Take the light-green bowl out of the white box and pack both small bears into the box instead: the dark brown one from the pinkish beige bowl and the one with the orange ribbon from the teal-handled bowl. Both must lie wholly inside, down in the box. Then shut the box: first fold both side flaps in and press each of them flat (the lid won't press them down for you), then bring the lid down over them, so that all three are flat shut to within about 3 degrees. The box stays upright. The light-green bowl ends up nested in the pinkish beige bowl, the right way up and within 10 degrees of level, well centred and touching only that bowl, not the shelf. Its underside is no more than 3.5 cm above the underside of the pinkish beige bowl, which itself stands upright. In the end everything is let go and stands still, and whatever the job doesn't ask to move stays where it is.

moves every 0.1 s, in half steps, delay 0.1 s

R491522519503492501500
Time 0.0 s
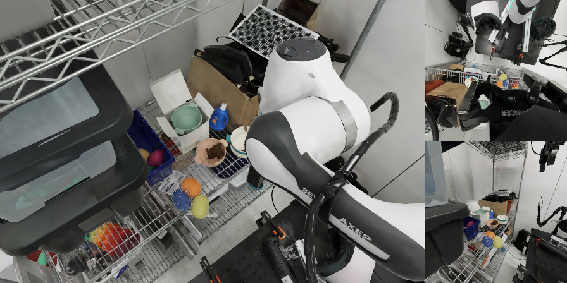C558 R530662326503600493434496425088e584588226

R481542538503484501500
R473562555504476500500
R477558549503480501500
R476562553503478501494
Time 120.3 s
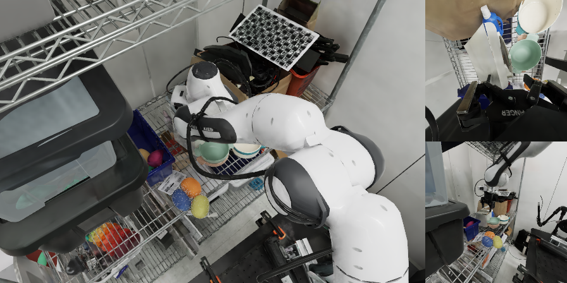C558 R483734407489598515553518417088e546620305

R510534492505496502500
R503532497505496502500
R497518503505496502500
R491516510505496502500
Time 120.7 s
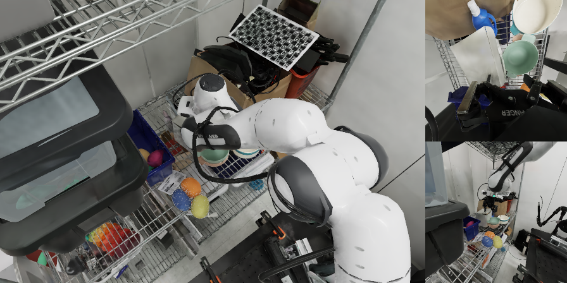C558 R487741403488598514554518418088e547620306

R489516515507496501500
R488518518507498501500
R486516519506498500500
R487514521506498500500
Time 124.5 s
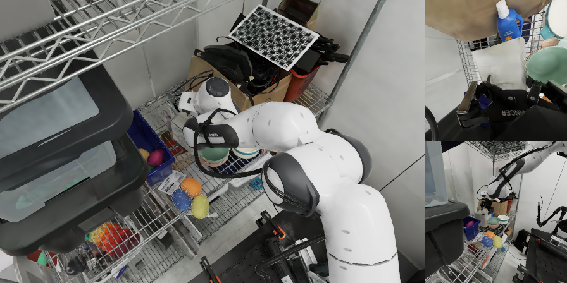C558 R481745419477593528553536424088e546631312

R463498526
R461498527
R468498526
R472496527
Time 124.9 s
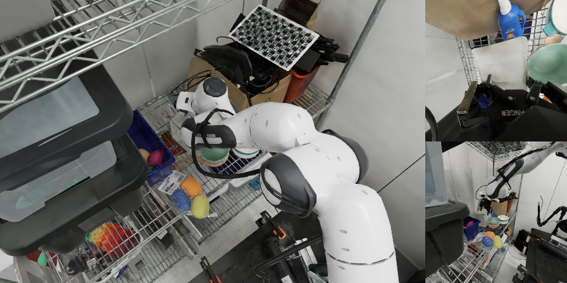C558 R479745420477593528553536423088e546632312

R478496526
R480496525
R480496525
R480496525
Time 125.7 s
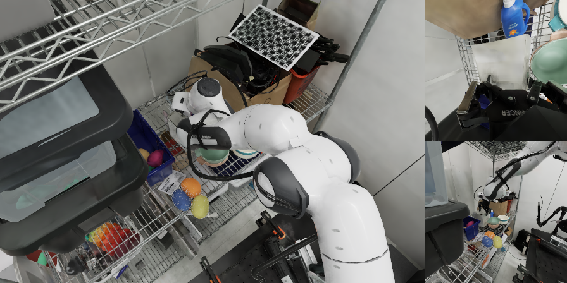C558 R475747421478593528552536423088e543635313

R503488512
R504492505
R502496499
R502500495
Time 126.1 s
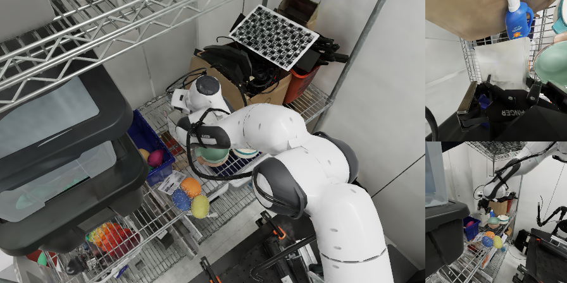C558 R475745423478593530552537423088e543635313

R502500495
R502500495
R502500495
R502500495
R502500495
R502500495
R502500495
R502500495
R502500495
R500500496
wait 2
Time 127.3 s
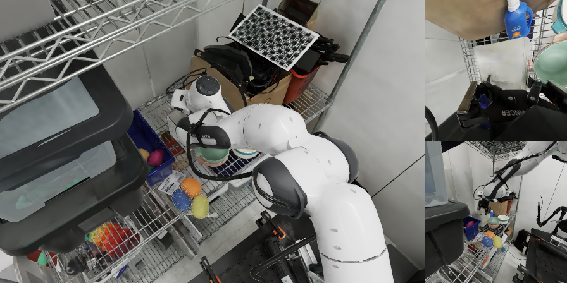C558 R475745423479593530552537423088e543635313

R502496499
R500496500
R509492485
R517488473
R525480461
R529472456
R531448450
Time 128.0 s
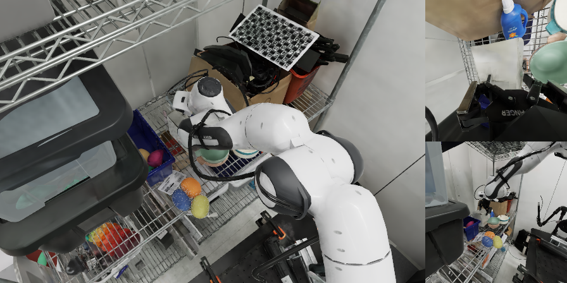C558 R477745421479593530552536423088e543633312

R533426448
R535410444498500501500
R537402442496500500500
R542400433486500493500
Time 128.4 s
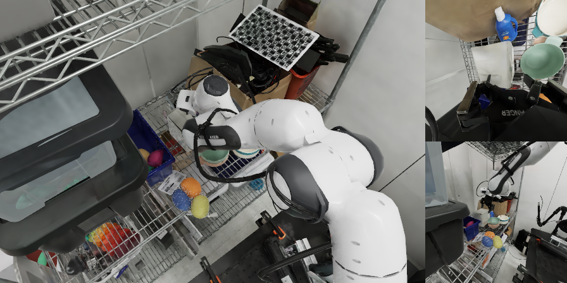C558 R482735414479593530552537423088e547621307

R544404428479500487500
R543402426473500483500
R540402425472500484500
R524430447478500489500
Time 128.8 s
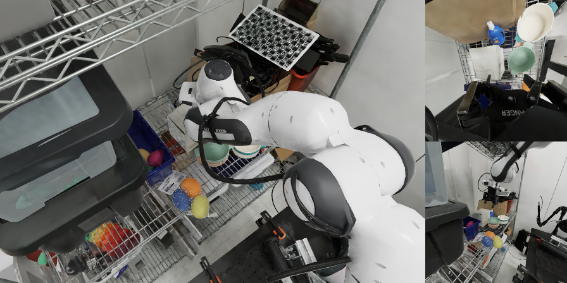C558 R489721405487597521555525420088e551610299

R508460466486500497500
R496488484493500503500
R490504491494500507500
R490506496494500507500
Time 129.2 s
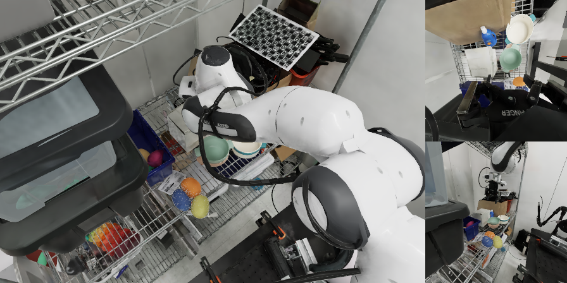C558 R492713400492598516556517419088e552605294

R487502499496500506500
R488498503498500505500
R489498505
R492498506
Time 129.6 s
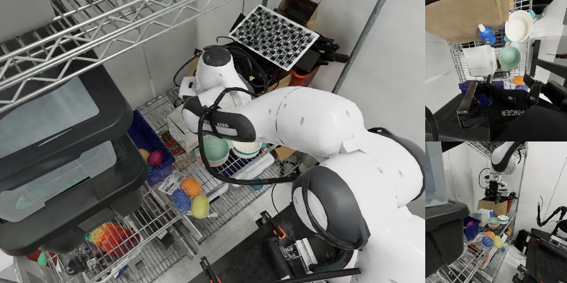C558 R492714399491599514555517418088e552605294

R497498508
R497498508
R497500508
R496502506
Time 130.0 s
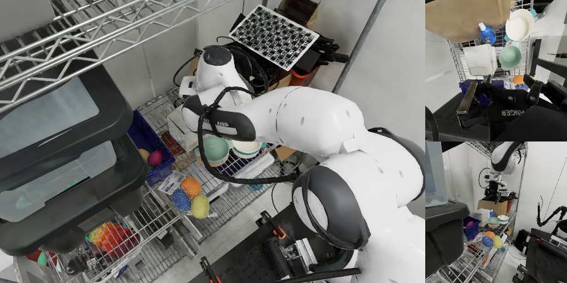C558 R491714399490598514555517418088e552605294

R497502503
R499504503
hold
hold
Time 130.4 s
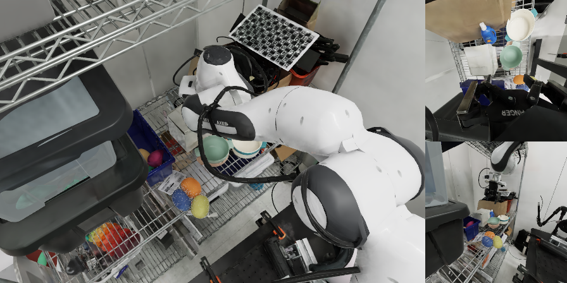C558 R491714400490598514555517418088e552606294

hold
hold
hold
hold
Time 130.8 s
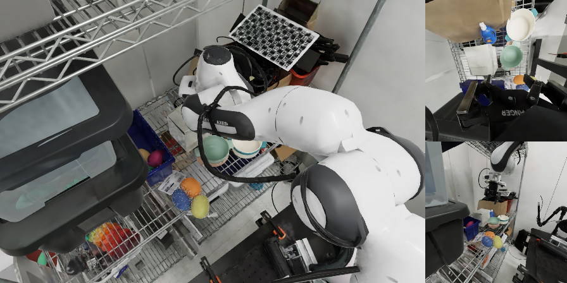C558 R491714400490598514555517418088e552606295

hold
hold
hold
hold
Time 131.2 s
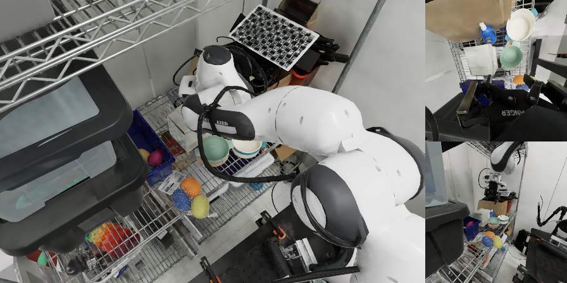C558 R491714400490598514555517418088e552606295

hold
hold
hold
hold
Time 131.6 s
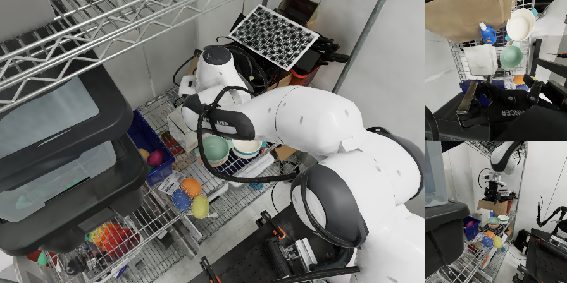C558 R491714400490598514555517418088e552606295

done
